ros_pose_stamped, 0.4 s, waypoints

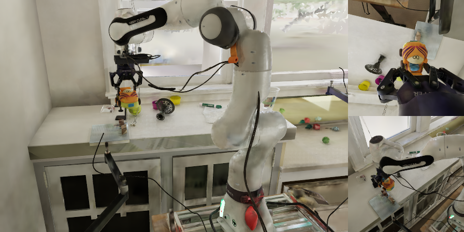R 474 340 153, 0 2 -100, -12 99 2, 66. Camera -773 439 523, 91 -23 -36, -24 -97 0
pose: {position: {x: 0.4739, y: 0.3399, z: 0.1532}, orientation: {x: 0.059, y: -0.998, z: -0.012, w: 0.000}}
gripper: {position: 0.0658}

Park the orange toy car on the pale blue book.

pose: {position: {x: 0.4682, y: 0.4112, z: 0.1419}, orientation: {x: 0.003, y: -1.000, z: -0.001, w: 0.000}}
gripper: {position: 0.0259}
